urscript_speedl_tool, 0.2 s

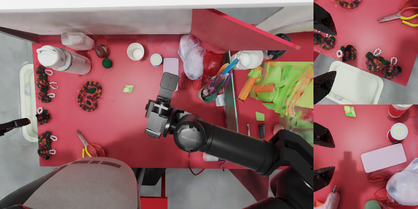R -16 733 -73, 1 100 6, 96 1 -29, 41. L -577 702 -152, 5 100 -3, -94 4 -33, 78. Camera 848, -4 99 -10, 100 4 0

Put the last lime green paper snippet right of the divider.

speedl(in_tool([0.011, -0.146, 0.041, 0.00, -0.02, 0.15]), a=5) # right
rq_move(139) # right
speedl(in_tool([0.000, 0.000, 0.000, 0.00, 0.00, 0.00]), a=5) # left
rq_move(40) # left
